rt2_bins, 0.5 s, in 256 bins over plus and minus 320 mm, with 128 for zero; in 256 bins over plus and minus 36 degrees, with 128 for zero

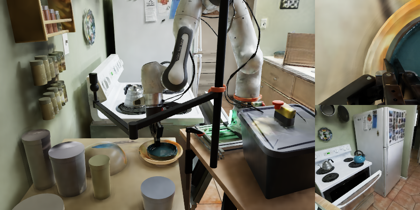R -83 468 29, -31 -1 -95, -95 -7 31, 6. Camera -999 714 559, 90 -24 -35, -26 -97 0

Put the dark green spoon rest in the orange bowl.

0 128 128 128 127 128 128 205
